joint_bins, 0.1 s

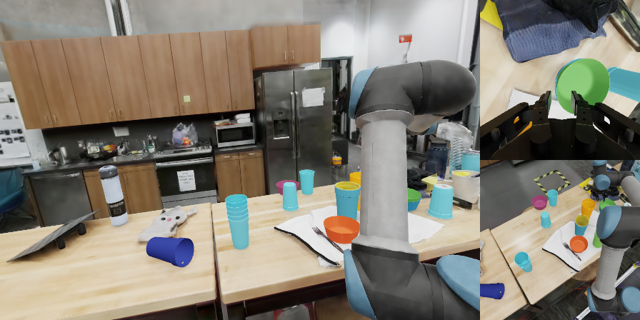R joints -221 -59 79 -105 -104 19, 548 -386 106, -22 -13 -97, -84 -48 26, 32. Camera -211 438 495, 94 -23 -24, -26 -96 -10

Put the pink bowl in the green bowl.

128 128 128 128 128 128 95
